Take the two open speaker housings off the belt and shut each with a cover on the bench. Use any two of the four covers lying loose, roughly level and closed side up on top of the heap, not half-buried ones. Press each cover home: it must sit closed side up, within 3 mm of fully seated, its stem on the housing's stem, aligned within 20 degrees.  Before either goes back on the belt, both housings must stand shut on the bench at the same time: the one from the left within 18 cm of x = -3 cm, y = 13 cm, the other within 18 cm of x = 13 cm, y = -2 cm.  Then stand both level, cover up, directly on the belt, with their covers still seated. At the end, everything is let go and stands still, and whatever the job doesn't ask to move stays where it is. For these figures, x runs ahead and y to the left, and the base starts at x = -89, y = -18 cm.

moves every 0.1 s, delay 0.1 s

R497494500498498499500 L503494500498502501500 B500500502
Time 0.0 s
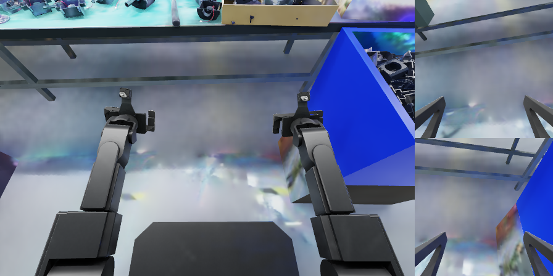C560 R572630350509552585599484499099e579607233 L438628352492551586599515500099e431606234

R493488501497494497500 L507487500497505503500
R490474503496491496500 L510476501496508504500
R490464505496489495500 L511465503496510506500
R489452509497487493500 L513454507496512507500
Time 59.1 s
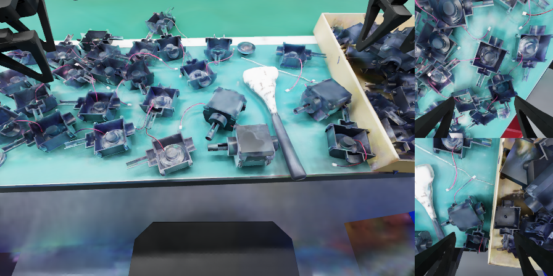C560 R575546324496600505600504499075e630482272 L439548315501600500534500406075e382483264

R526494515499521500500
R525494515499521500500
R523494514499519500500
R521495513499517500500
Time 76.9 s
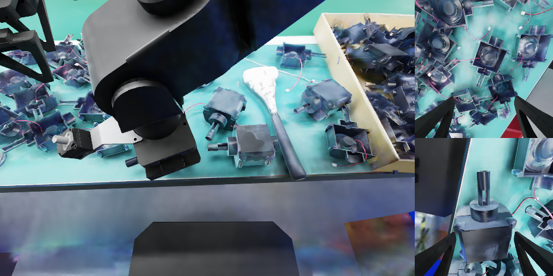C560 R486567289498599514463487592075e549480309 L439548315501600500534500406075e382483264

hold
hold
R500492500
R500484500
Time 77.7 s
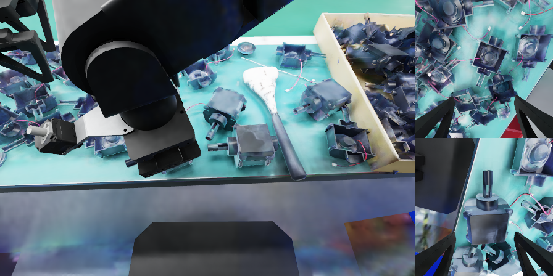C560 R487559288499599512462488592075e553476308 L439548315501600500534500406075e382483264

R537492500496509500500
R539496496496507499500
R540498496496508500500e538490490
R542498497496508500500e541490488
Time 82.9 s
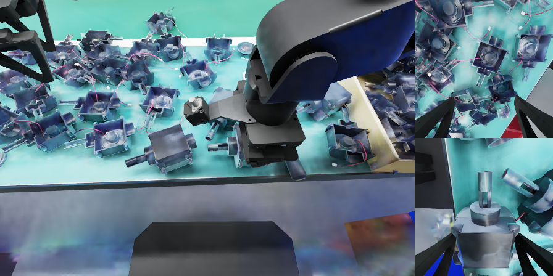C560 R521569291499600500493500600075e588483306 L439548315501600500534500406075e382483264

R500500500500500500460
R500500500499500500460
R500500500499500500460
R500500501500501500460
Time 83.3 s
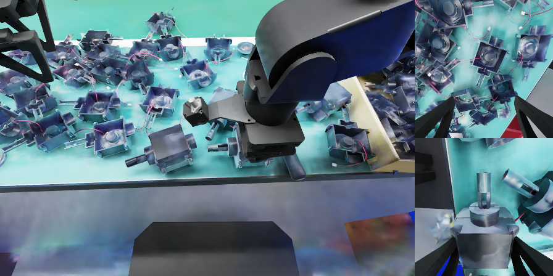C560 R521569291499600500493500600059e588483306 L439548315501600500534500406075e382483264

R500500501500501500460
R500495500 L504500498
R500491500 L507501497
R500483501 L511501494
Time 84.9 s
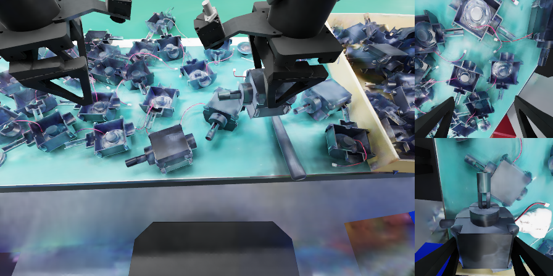C560 R525551305499600499487501599059e597473296 L455551306500600500538500407075e388479271

R515498543502504500490 L521503485499503500500
R514496543502504501490 L521504485499503500500
R515498544502504501490 L520505484
R515501541501504500490 L520505484498503501500
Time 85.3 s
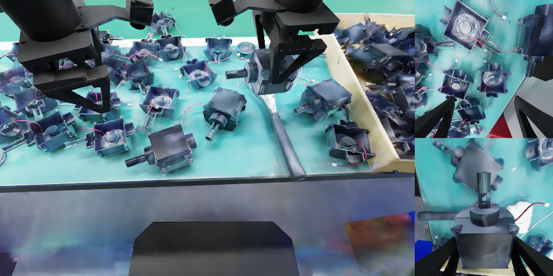C560 R529551318499600499486501599059e597474297 L462551303500600501539501408075e393477275

R516500541501504500490 L520506483498503501500
R516498542502503500490 L521506484498503500500
R514499540502504500490 L519506483498504500500
R514499541501504500490 L518506484498503501500
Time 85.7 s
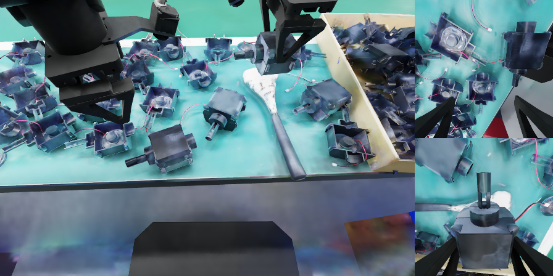C560 R533551332499600499486500599059e597477299 L469552299500600501539501408075e399474280

R514500541 L519506483498502501500
R513499540502502500490 L519506484498503501500
R514499540502502500490 L517506484498504501500
R514498541e484504509 L516506485
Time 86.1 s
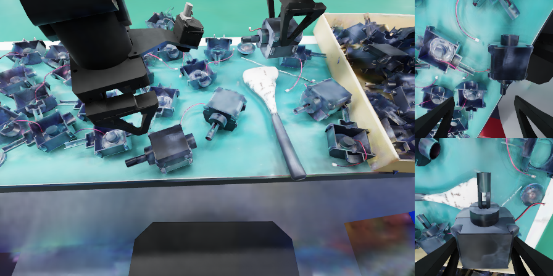C560 R538552344499600499485501599059e594481302 L476553295500600501539501408075e406472286

R512498540502503500490e482504510 L515505485
R513498537502503499490 L513505487498503500500
R512499530501503500490 L511504489
R510499527502503499490 L508504490
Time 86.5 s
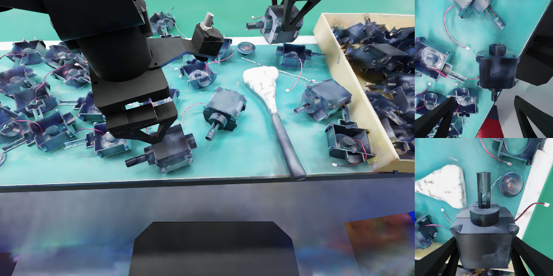C560 R542552357498600499484501599059e589483305 L481554292500600501539501408075e411471289

R508497522502502499490 L507504490
R506497516 L505504491
R505497513 L505504491
R505497512 L505503492
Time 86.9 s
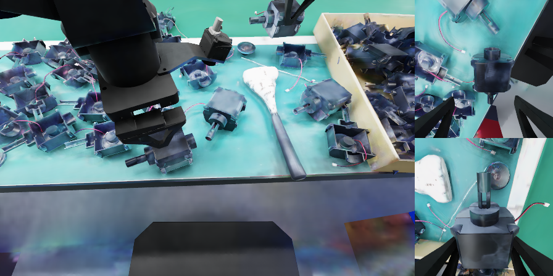C560 R544553363499600500485500599059e585486308 L483554291500600501538501408075e414471291

R504497512 L505503492
R504497511 L505504492
R504498511 L505504492
R504497512 L505504492
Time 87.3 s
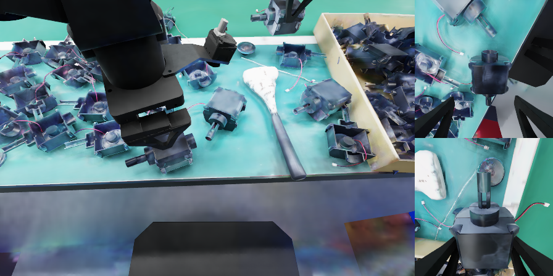C560 R545553366500600500485500599059e583487309 L484554291500600501538501408075e415471292

R502497509 L503503493
R502496505 L502503493e501508506
R502496503 L501503493e501508506
R501496503 L502503494
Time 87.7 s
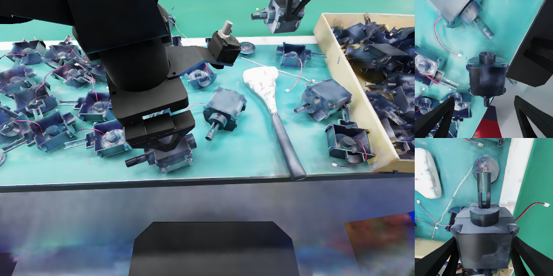C560 R546553368500600500485500599059e581488310 L485555290500600500538500408075e416471293

R501496503 L500502496
R502496503 L500502497
R501496502 L500502498
R501497502
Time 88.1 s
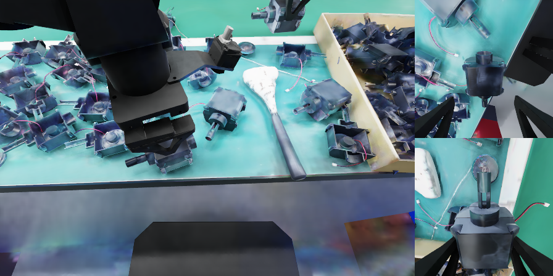C560 R546553368499600500486500599059e581488310 L485555289500600499537499407075e416472294

R501497501
R501498501
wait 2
L502507500
L503515501
L501520499
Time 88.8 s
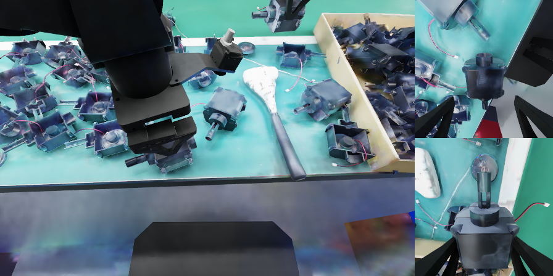C560 R546553368499600500486500599059e581488310 L486557289501600500537500407075e417474295

L498520499
L498517499
L498513498
L498510499
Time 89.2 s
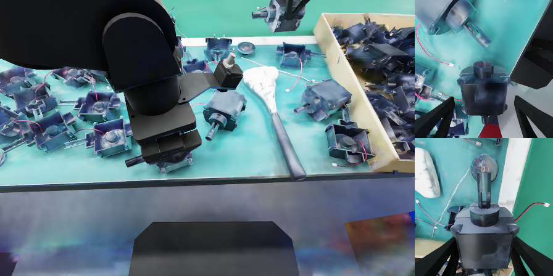C560 R546553368499600500486500599059e581488310 L487563289501600500536500407075e420478299

L498509499
L498509499
L498508499
L498507500
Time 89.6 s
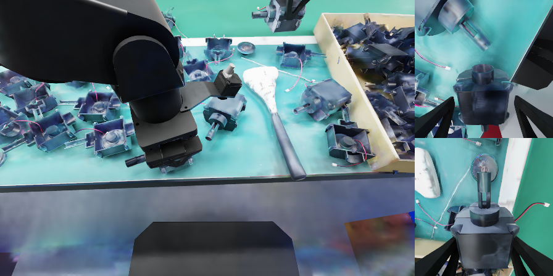C560 R546553368499600500486500599059e581488310 L487566289501600500536500407075e421480301

L498507500e500510504
L498507500e499511505
L498505498
L498501500
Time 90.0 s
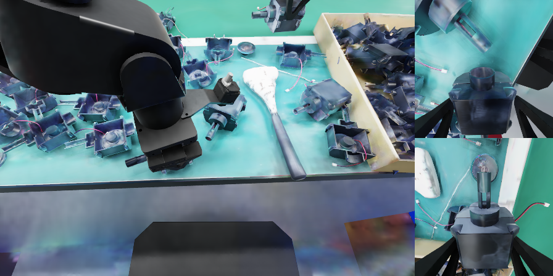C560 R546553368499600500486500599059e581488310 L487569289500600499536499407076e422483302

L498499501
L498499501
L498500501
L497500501
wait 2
L499499501501499500460
L500499501501499500460
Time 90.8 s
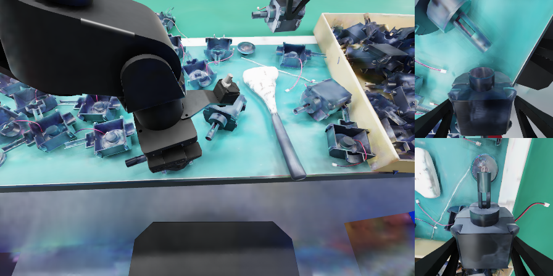C560 R546553368499600500486500599059e581488310 L487569289500600500536499407069e422483302

L500499500500500500460
L500499500500500500460
L500499501500499500460
L500500500500499500460
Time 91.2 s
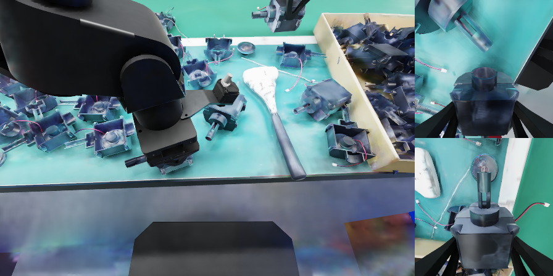C560 R546553368499600500486500599059e581488310 L487569289500600500537500407059e422483302

L500496500
L500491500
L500483501
L501475503
